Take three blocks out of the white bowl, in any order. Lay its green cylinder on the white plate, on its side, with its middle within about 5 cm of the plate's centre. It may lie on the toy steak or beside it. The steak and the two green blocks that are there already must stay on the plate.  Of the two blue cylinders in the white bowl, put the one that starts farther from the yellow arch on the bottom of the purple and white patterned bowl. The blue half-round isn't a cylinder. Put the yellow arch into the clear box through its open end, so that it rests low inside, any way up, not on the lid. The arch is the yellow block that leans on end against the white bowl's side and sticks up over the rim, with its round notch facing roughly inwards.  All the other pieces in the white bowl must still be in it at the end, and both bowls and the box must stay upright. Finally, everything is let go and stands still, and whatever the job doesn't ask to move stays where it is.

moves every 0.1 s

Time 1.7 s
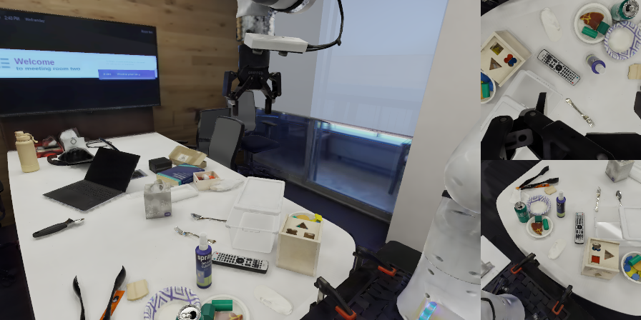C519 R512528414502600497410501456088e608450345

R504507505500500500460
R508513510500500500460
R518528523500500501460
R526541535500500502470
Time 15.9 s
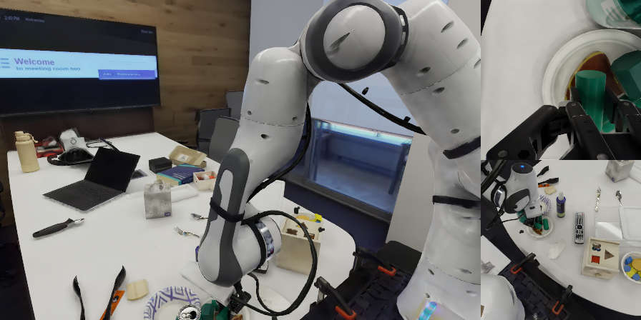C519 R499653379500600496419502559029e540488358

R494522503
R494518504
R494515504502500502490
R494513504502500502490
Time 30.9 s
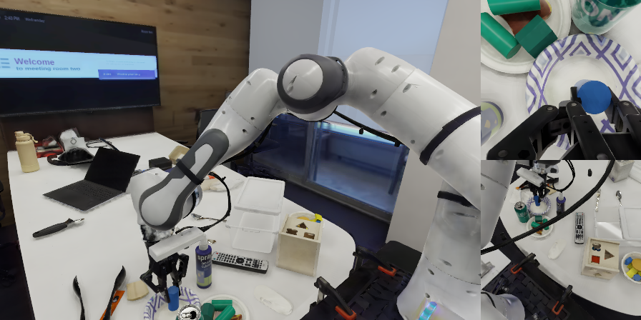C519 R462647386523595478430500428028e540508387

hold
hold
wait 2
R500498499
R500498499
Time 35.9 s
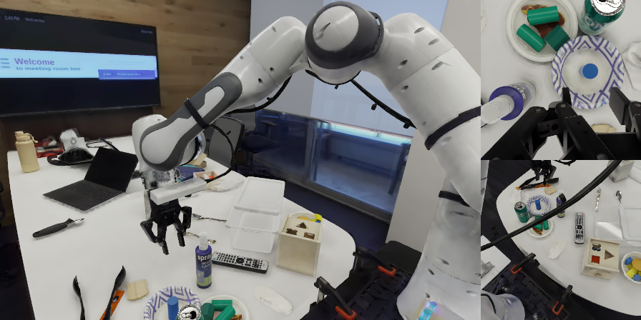C519 R463615395521596480428501431045e550488386

R585467544499507504500
R586477544500508505500
R586484543501509506500
R585489542501509507500
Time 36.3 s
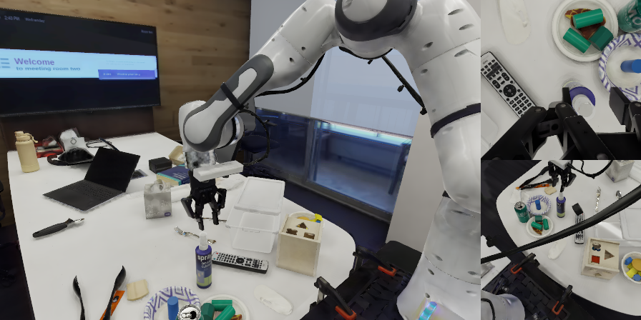C519 R487608415515596478421499439045e566474389

R583491542502510508500
R582492542502510508500
R581492543503511508500
R579492543503511508500
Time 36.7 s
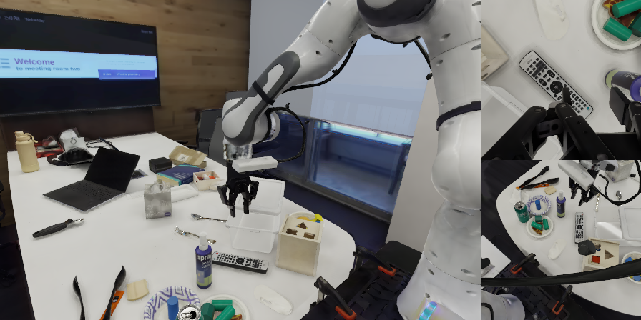C519 R509608432506598479415495448045e578467390

R577492543503512509500
R576492543503512509500
R575493543503512509500
R574493543504512509500
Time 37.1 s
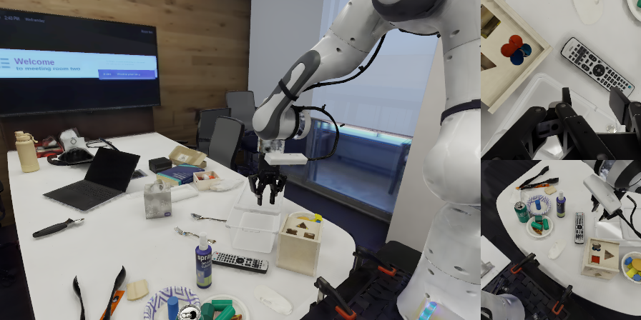C519 R530607450496598482409489460045e588464391

R573494544504512509500
R572494544504512509500
R571494544504512509500
R569495545504512508500
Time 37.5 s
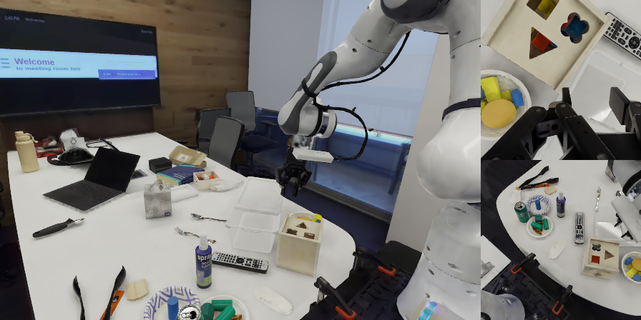C519 R552606466487598487405483473045e596464393

R568496547504511508500
R565503549503511508500
R563512551503510508500
R558530550502509508500
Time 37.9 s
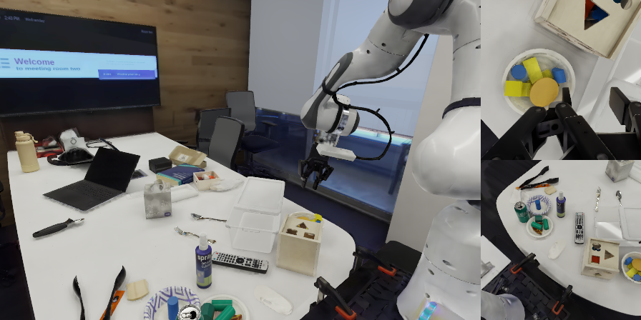C519 R571605479480598492404479482045e603465396

R554545548502508508500
R545561543502508507500
R537572539502507506500
R525573530502505505500
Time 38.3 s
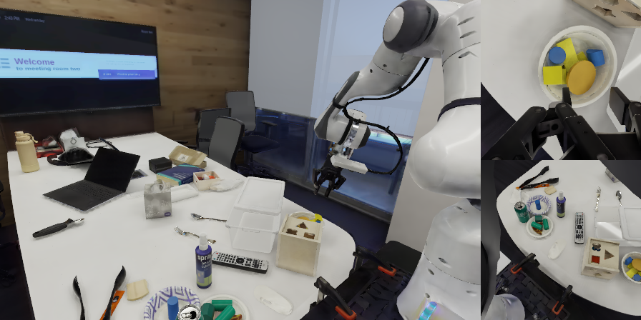C519 R589621492474596495404474492045e610477410

R516569524502504505500
R506553517502503504500
R500538513502502504500
R497519510503501503500
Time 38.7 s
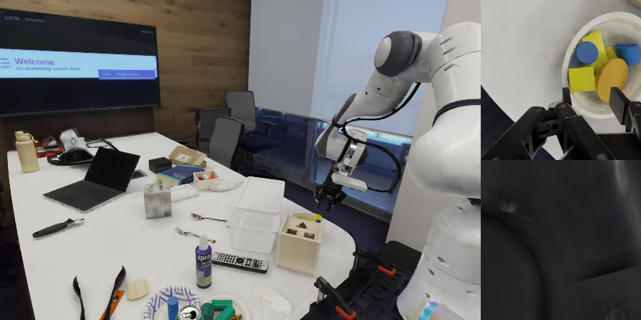C519 R592638496472596496404472494045e613489419

R496507507503501503500
R497500505503500503500
R499497503502500502500
R500498502
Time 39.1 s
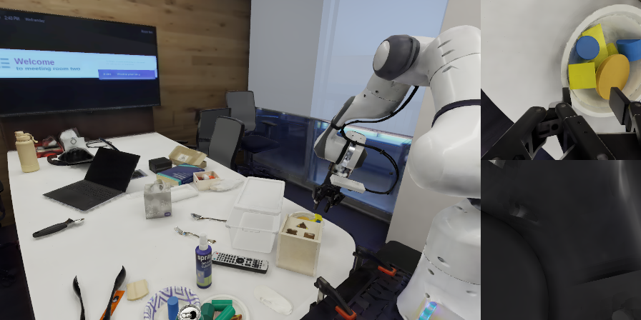C519 R591639498472596497404472494045e613491420

hold
hold
hold
hold
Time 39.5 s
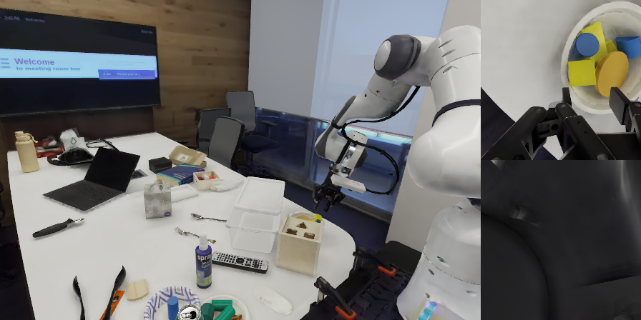C519 R592639498470595498405470494045e614491420

R500500498
R499501497
R499501497
R500500498
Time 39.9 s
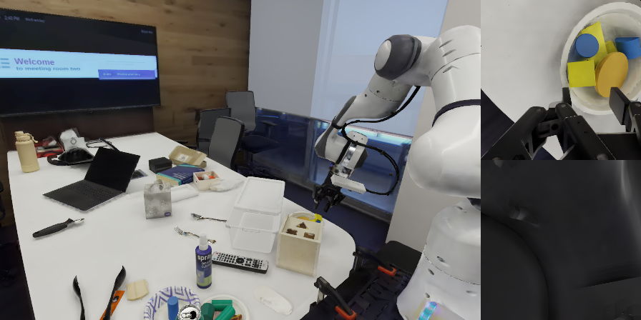C519 R591639498470595498405470494045e614491420

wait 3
R500502500
R499505499
R498506499500499499500
R497508500500499498500
R496510500500498497500
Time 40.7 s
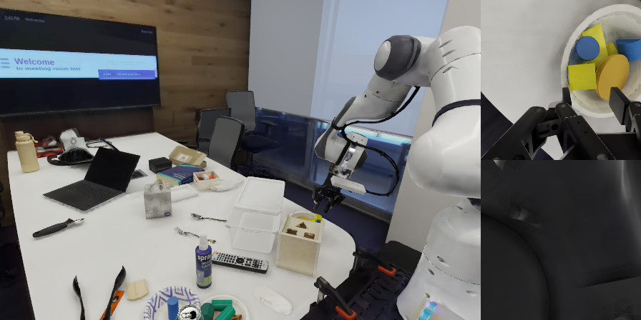C519 R591640497470596498405470494045e613491421

R496510501500498497500
R497511501500498497500
R499512501500498496500
R501511502500498496500
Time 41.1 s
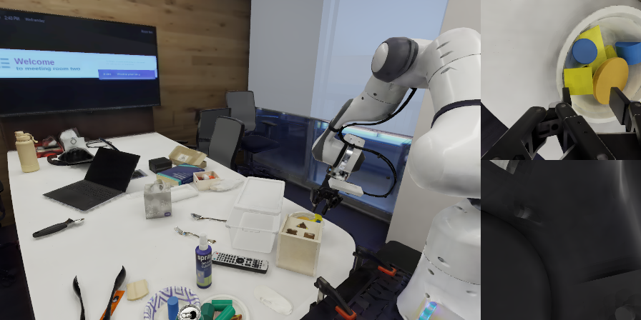C519 R589642497471596498405471492045e612492421

R502512502500498496500
R502513503500498496500
R502512503500498496500
R502512504500498497500
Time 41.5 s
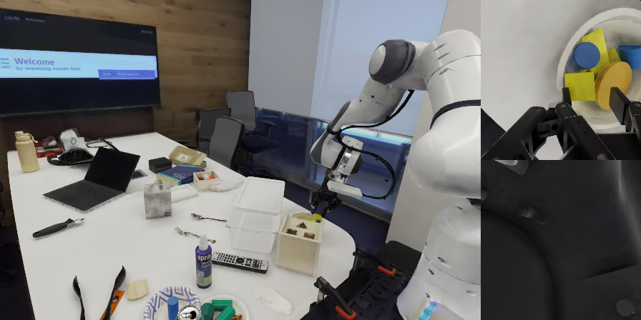C519 R589645496473596498404472492045e611494422

R501513505500498497500
R502511505
R502512506
R501512506
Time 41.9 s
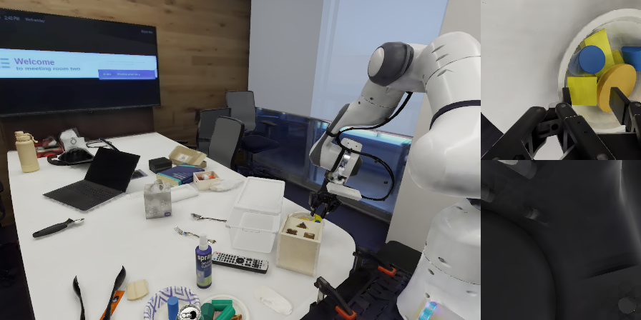C519 R588646496473596498404473491045e611495423

R501510506
R501509505
R501508505
R502507505
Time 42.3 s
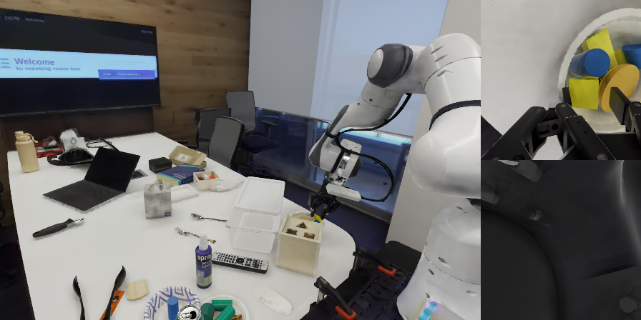C519 R588647496473596498404473491045e611496423

R502506505
R502505506
R502504505
R501503503
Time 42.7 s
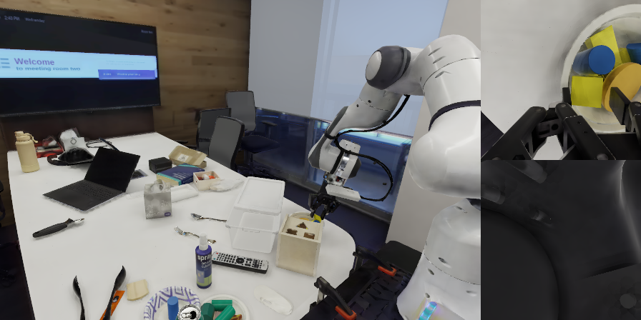C519 R589648497475597498404474489045e610497424

R501502501
hold
hold
hold
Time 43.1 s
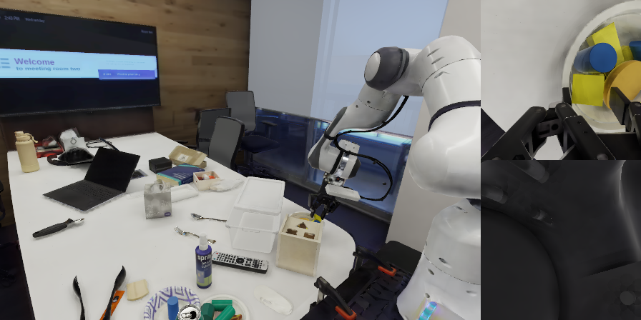C519 R589649498475597498404475490045e610497424

hold
hold
hold
hold
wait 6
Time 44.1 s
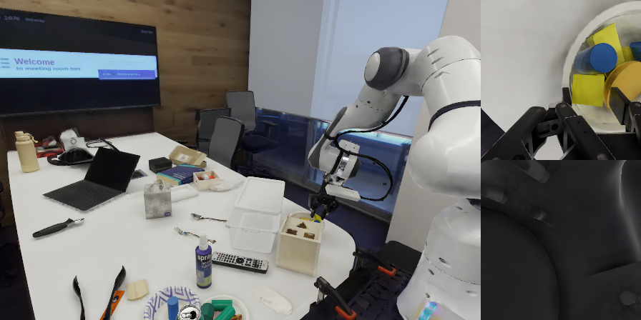C519 R589649497475597498404475490045e610497424

R499500499499500500460
R499499499499500500460
R499499499500500500460
R497499499500500501468
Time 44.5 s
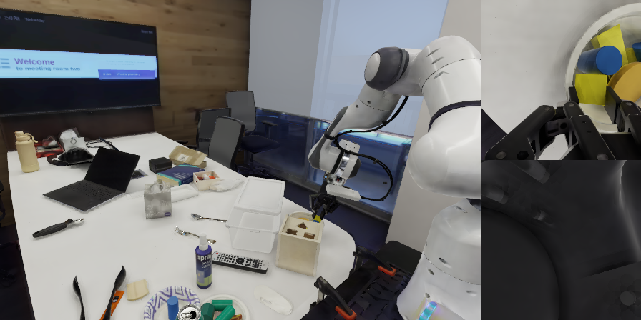C519 R589649497475597497404475490032e610497424

R498499500500500500468
R498499500500500500468
R501494498
R504488496
R507482494
R511475492
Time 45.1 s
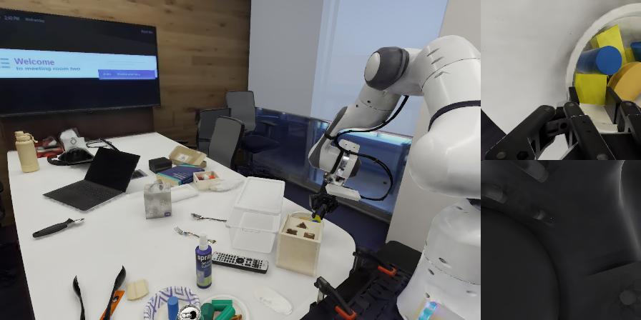C519 R589648497475597497404475490032e610496423

R512468490
R513462489
R498452487501501499490
R484444484501502498490
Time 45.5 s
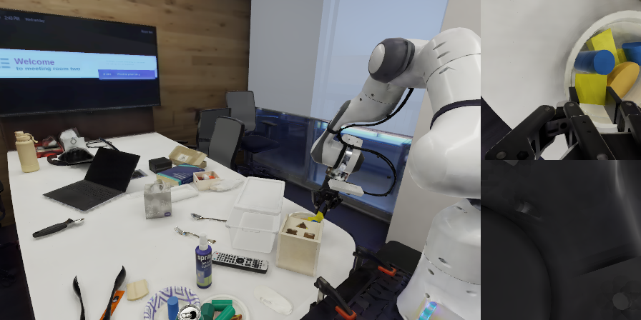C519 R590642495475597497404475491032e609491420

R462439478501503496490
R444437472501504494490
R433441467501505492490
R430446465501505490490
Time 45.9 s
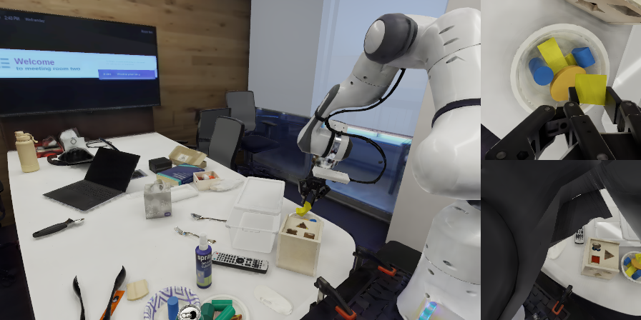C519 R571628490480598497402480495032e600480412

R431452465501506489490
R433457466502507489490
R434461467502507490490
R434464469502508490490
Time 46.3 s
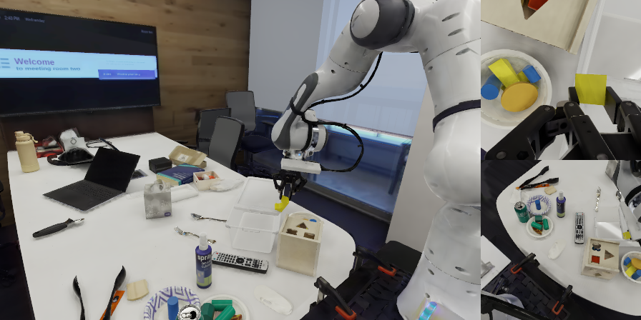C519 R547618480491600498400491500032e585473401

R434472470501507491490
R433479472501507492490
R443495480501505495490
R454509487501504496490
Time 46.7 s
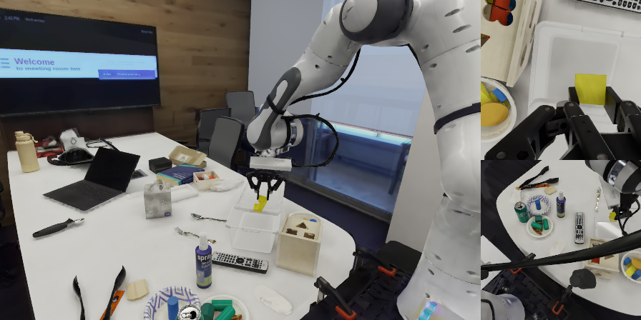C519 R525613468498600499400498505032e575472394

R474518498501503497490
R489523506501502498490
R498517511
R501508513
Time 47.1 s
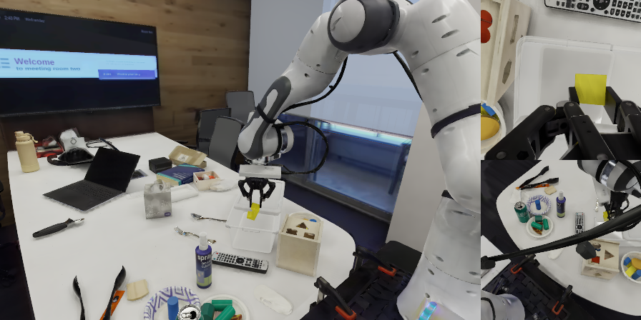C519 R521620466501600498400501507032e570476395

R499500513
R498496511
R497495510
R498496509
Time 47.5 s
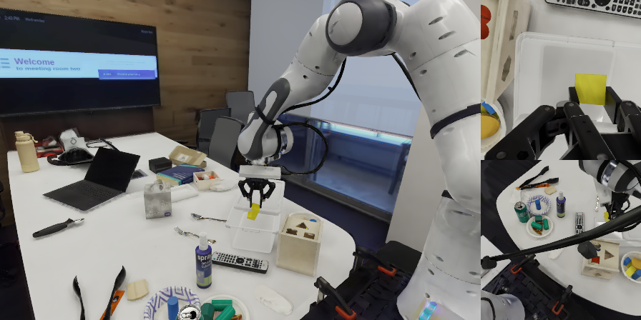C519 R520620467501600498400501507032e569476395

R498496507
R499498505
R500499503
hold
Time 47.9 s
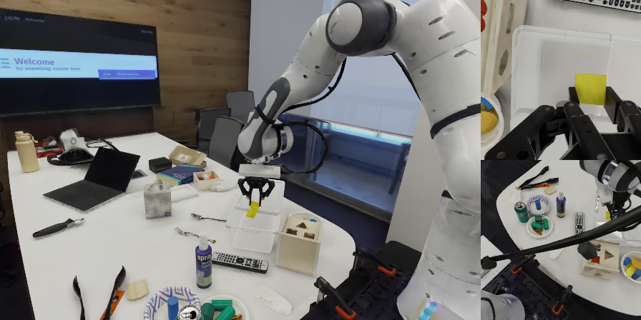C519 R520619469500600500400500508032e569476396

hold
hold
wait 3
R498508499
R496515500
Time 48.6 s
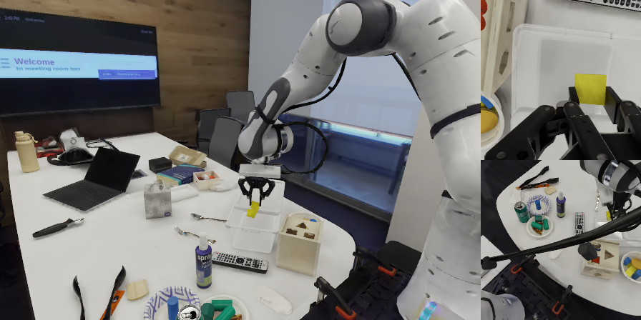C519 R520620469500600500400500508032e569477396

R495529501
R493540501
R493548502
R494552503
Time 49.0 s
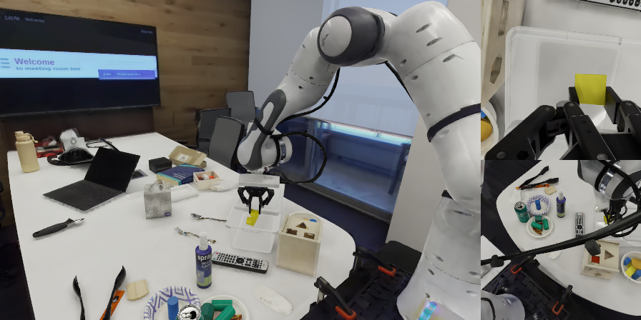C519 R520630469501600500400501507032e566482399

R494551503
R494548504
R493538504
R493529504
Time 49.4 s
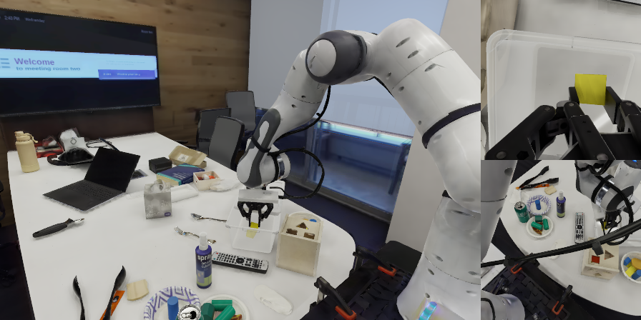C519 R520643469502600500400501507032e563491404

R493521504
R493516503
R494514502
R494514502
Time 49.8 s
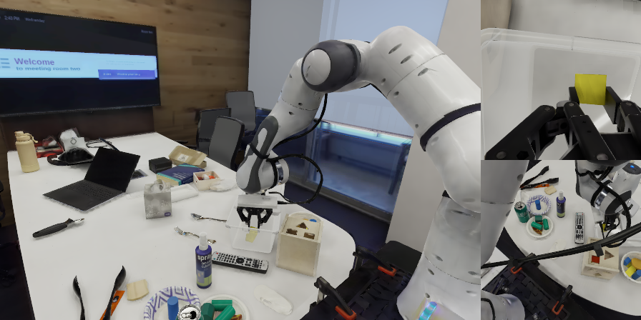C519 R520648469501600501400501506032e561495406

R495510501
R495507501
R495504501
R495502501
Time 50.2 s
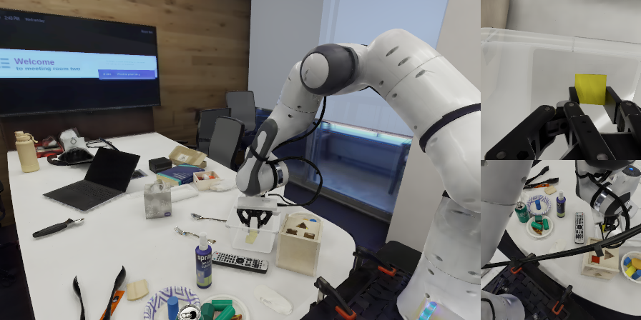C519 R520649469501600501400501507032e561497406

R495502500
R496502500
R497502500
R499502500
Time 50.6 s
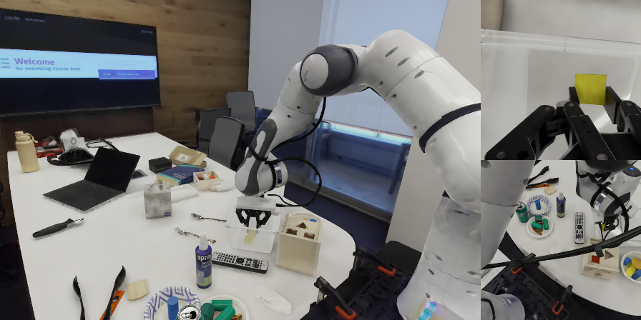C519 R519650469500600500400500508032e561497407

hold
hold
hold
R500500499500500500519
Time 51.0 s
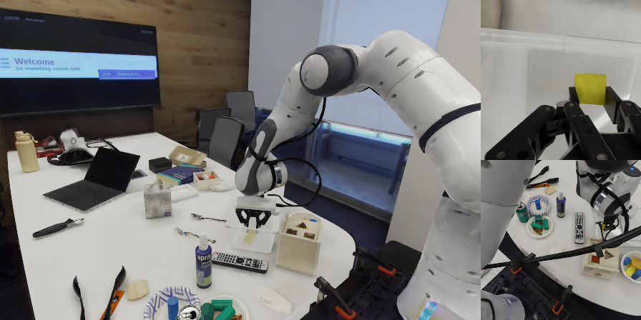C519 R519650470500600500400500508032e561497407

R500500499500500499519
R500500499500500499519
R500500499500500499512
R500491500
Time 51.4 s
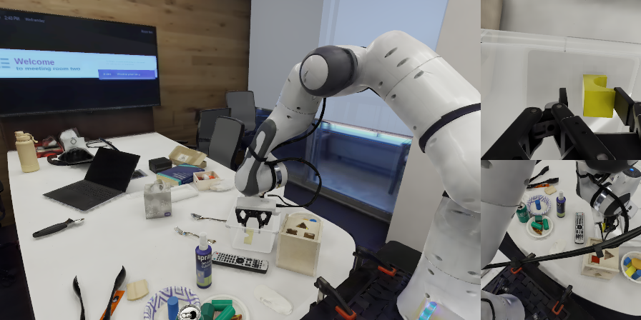C519 R519650469500600500400500508051e561497407

R500483500
R500469499
R502455498
R504437496
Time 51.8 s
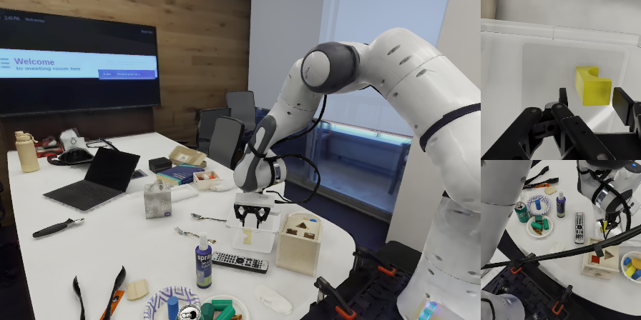C519 R516645472499600501400498508051e562494405

R507424493
R510423490
R513427487
R514443486498500497500
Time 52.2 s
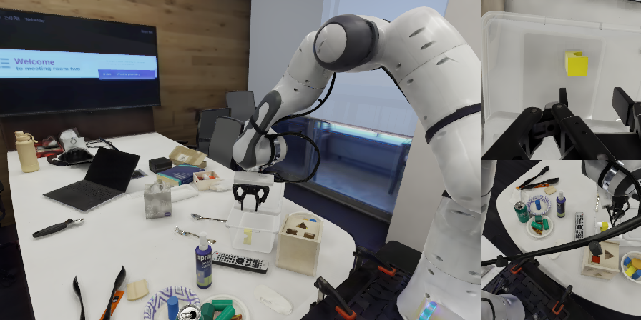C519 R515626473498600501400497508051e566483400

R516458486499500497500
R516475487499500497500
R515486488499500496500
R514492489499500496500
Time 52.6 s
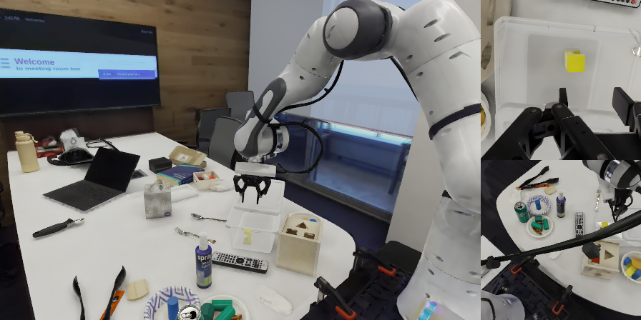C519 R515619472497600500400497508051e568478397

R513493490499500496500
R512492491499500496500
R512492492500500497500
R510492493
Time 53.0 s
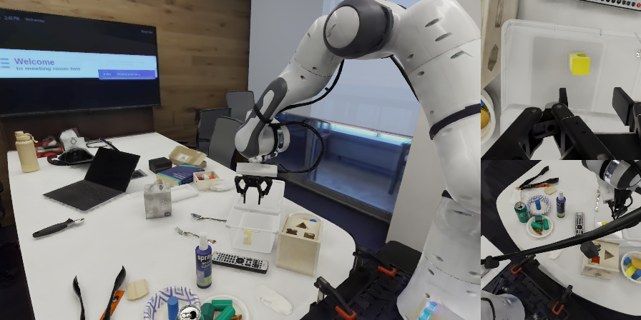C519 R517619471499600500400499507051e569477396

R507493495
R504495496
R501498498
hold
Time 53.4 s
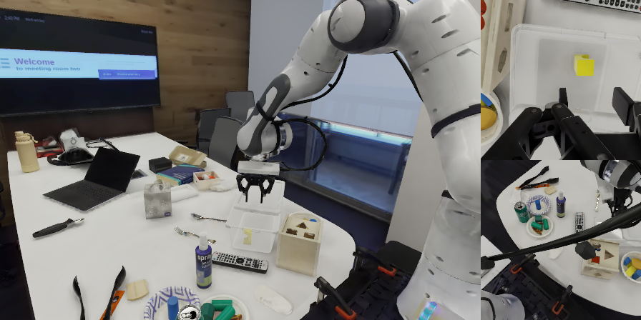C519 R519617469500600500400500508051e570475395

R499502501
R499502502
R499502502
R499502502
R499502502
R499502502
R499502502
R499502502
R499502502
R499502502
R499502502
R499502502
R498502502
R498501503
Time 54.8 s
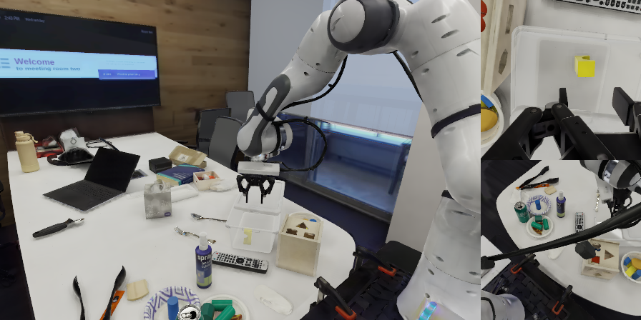C519 R519617469500600500400500508051e570476395

R498500503
R498500502
hold
hold
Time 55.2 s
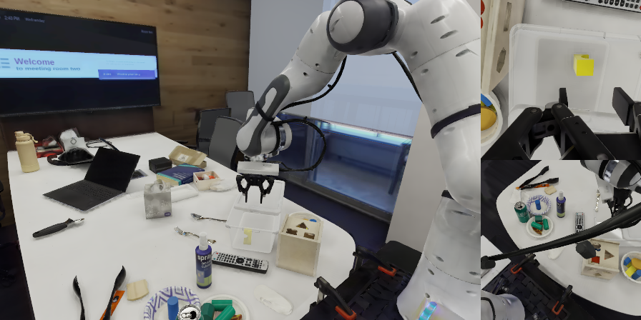C519 R519617469500600500400500508051e569476395

hold
hold
hold
hold
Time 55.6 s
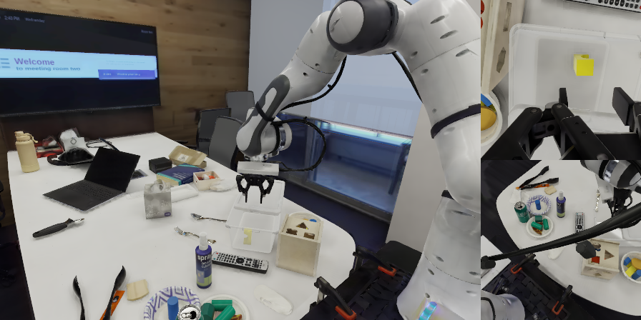C519 R519617469500600500400500508051e569476395

hold
hold
hold
hold
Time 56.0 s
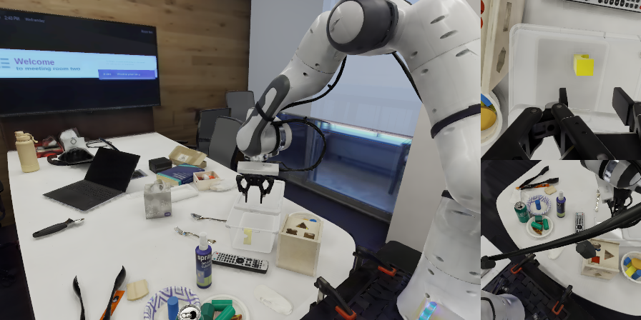C519 R519617469500600500400500508051e569476395

hold
hold
hold
hold
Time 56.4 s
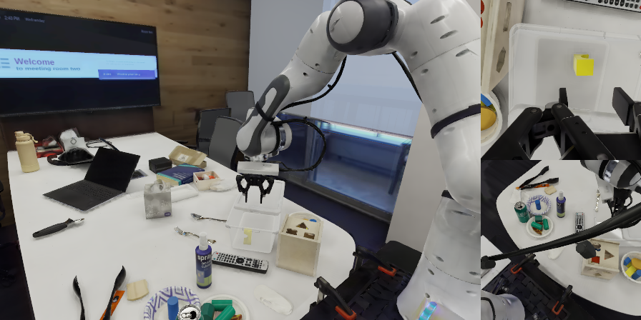C519 R519617469500600500400500508051e569476395

done
